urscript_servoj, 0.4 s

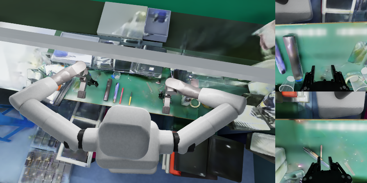R joints 104 57 -130 -118 -18 -22 61, 303 -224 58, 0 -1 -100, 12 99 -1, 22. L joints -105 58 126 -97 33 -55 -45, 385 303 77, -1 0 -100, 13 99 0, 47. Camera -1 -39 1139, 31 1 -95, 3 -100 0
servoj([1.8079, 0.9927, -2.2641, -2.0544, -0.3127, -0.3873, 1.0634]) # right
rq_move(173) # right
servoj([-1.8318, 1.0201, 2.1924, -1.6958, 0.5828, -0.9602, -0.7929]) # left
rq_move(85) # left

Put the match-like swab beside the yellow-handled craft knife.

servoj([1.7872, 1.0325, -2.2380, -2.0555, -0.3315, -0.4121, 1.0774]) # right
rq_move(172) # right
rq_move(84) # left
